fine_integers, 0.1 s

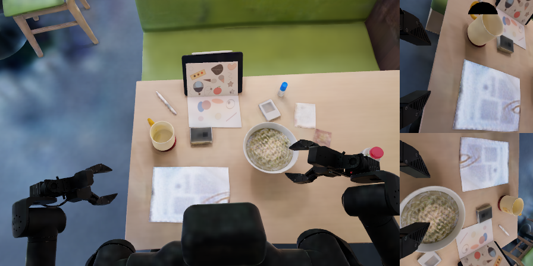R 324 -272 202, 29 50 -81, 95 -26 18, 81. L 308 343 100, 30 -52 -80, -95 -22 -22, 82. Camera 23 31 1175, 40 -1 -92, -5 -100 -1
32404,-27168,20218,-21811,-17615,-8390,8116,30769,34257,9972,21262,-18214,8797,8214

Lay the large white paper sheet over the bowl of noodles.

32273,-21979,17803,-19032,-21325,-6949,5796,31269,30974,8877,18429,-21929,7170,5921
